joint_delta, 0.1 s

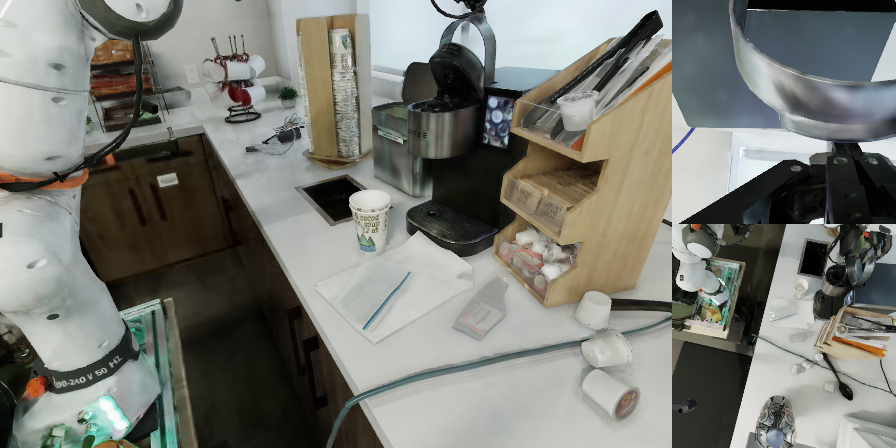R joints 5 23 0 -64 0 124 -1, 807 74 451, 59 6 -80, -11 99 0, 1. Camera 195 -554 480, 34 80 -50, 90 -44 -9

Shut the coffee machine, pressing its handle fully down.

R502378499323498521507499
